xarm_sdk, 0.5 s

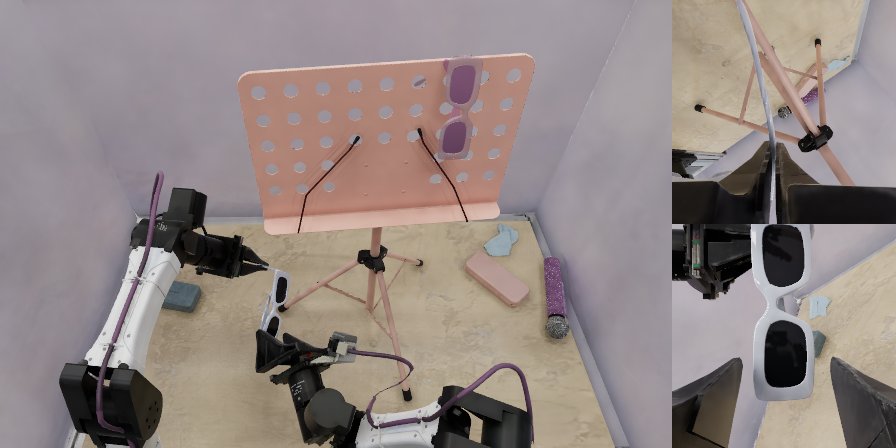R 269 111 235, 95 30 13, 29 -59 -76, 67. L 406 152 271, 36 -47 -80, 83 -23 51, 2. Camera -126 2 1017, 65 0 -76, -1 -100 -1
right.set_servo_cartesian([269.3, 111.4, 235.0, -80.4, -39.8, -78.6])
right.set_gripper_position(648)
left.set_servo_cartesian([405.6, 151.5, 270.8, 147.7, 17.9, 63.5])
left.set_gripper_position(22)

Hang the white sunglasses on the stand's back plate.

right.set_servo_cartesian([282.3, 120.0, 236.5, -80.5, -40.8, -77.3])
right.set_gripper_position(656)
left.set_servo_cartesian([405.7, 151.5, 270.9, 147.7, 17.9, 63.5])
left.set_gripper_position(0)
